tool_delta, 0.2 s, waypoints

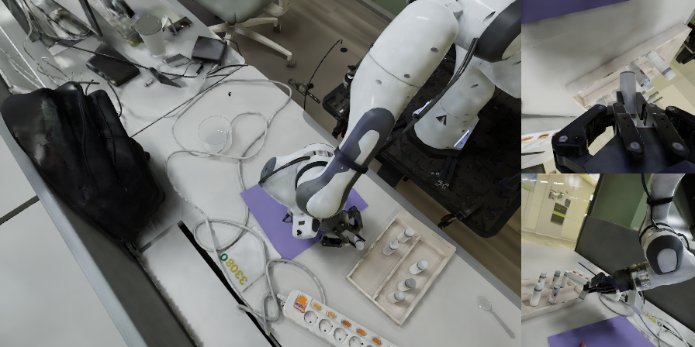R 249 885 252, 71 64 -30, 68 -51 54, 23. Camera 983, -1 89 46, 100 1 0

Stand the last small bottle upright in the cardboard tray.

R476511539492494456477
